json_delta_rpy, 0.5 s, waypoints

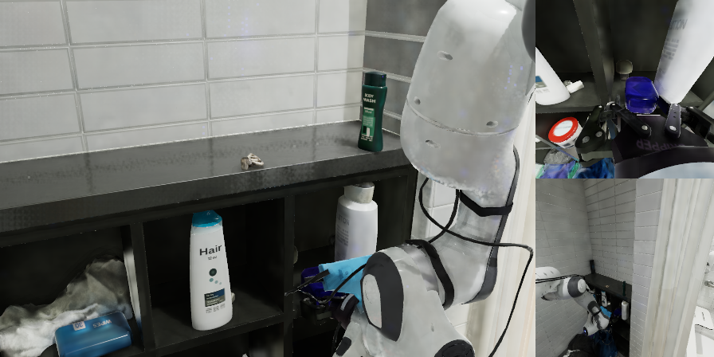R 672 -149 27, 84 -45 -29, -48 -88 -2, 82. Camera 250 490 545, 62 -70 -36, -75 -66 -1

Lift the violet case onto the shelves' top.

{"arm": {"position": {"x": 13.4, "y": -12.2, "z": -6.0}, "rotation": {"roll": -0.3, "pitch": 1.4, "yaw": -1.7}, "grip": 0.94}}
